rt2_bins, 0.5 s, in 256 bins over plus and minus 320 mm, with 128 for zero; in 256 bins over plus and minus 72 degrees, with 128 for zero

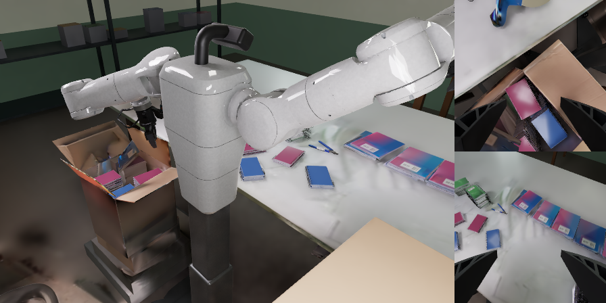R 459 -369 449, 50 31 -81, 52 -85 0, 89. L 110 527 45, 15 -13 -98, -55 -84 2, 88. Camera -534 -645 779, 58 63 -52, 74 -68 0

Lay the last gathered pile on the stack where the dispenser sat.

0 128 128 128 128 128 128 0 157 114 150 128 128 100 0
